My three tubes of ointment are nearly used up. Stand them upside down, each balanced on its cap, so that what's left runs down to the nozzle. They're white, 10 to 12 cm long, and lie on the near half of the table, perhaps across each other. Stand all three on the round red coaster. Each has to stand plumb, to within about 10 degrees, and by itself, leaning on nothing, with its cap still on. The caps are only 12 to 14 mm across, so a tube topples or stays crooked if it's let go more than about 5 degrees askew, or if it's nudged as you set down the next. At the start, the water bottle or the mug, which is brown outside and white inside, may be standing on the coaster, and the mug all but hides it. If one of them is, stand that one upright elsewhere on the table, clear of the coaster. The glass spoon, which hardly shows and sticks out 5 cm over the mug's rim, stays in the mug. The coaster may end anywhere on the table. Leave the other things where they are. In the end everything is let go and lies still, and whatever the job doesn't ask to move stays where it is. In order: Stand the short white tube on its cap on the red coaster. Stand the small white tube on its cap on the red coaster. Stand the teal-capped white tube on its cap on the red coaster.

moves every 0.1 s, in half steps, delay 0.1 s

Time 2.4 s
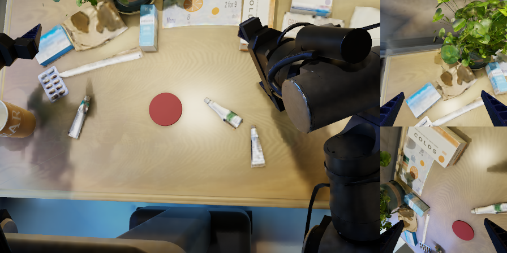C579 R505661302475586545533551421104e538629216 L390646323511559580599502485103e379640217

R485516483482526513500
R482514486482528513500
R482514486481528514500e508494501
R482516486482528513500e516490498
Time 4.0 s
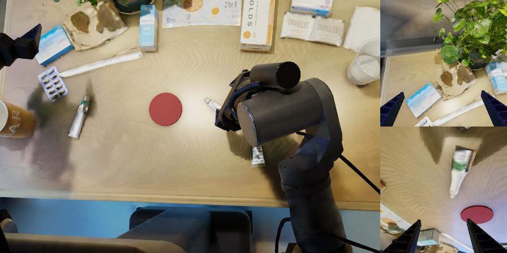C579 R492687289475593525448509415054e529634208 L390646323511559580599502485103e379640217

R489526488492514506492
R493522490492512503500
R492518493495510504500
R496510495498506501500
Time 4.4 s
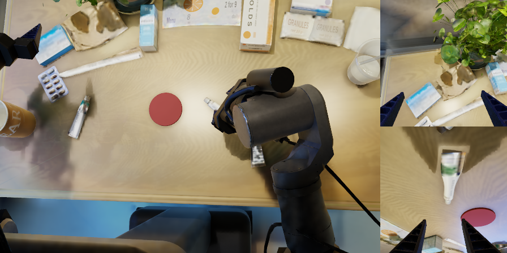C579 R491691287474594523442503419047e526636206 L390646323511559580599502485103e379640217

R496510495498504501493
R495510496497506502493
R495512494497508502500e505498496
R495512494497508502500e508498497
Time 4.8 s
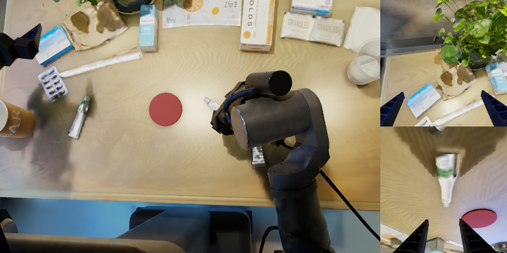C579 R490693287474594523438502422041e525636205 L390646323511559580599502485103e379640217

R497512492496504501500
R498508497
hold
hold
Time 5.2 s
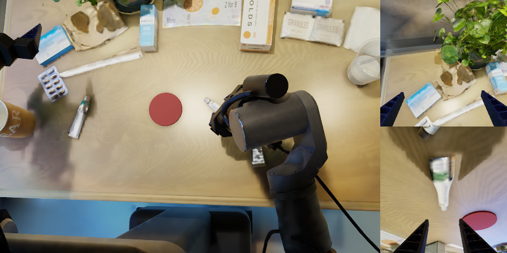C579 R489695286474594521436500423041e525636205 L390646323511559580599502485103e379640217

hold
R497508502
R495514504
R492530506
R490542510
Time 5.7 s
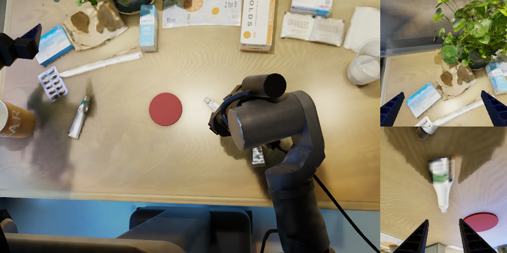C579 R488698287474594522436500423041e524636205 L390646323511559580599502485103e379640217

R489548508
R487546509
R489540508e503500515
R490532507e508498514
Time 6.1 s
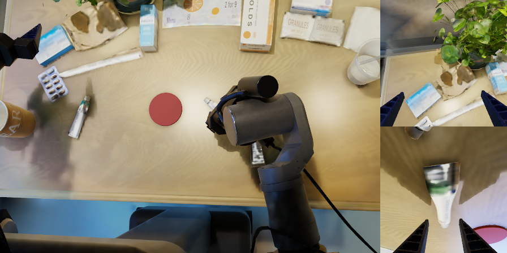C579 R486707288473594522436499423041e522637207 L390646323511559580599502485103e379640217

R497522502
R498514501
R500506503499498498460
R500500503499498498460
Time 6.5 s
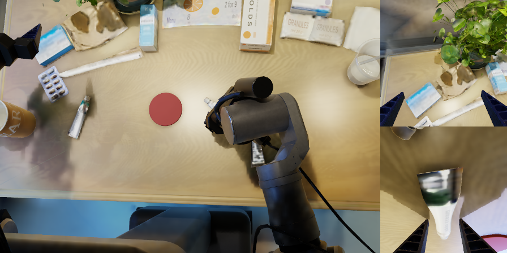C579 R485710289474594521436499423026e523637208 L390646323511559580599502485103e379640217

R498498501502500499474
R500500500502500499480
R497500500500500500480
R500500500500500500480
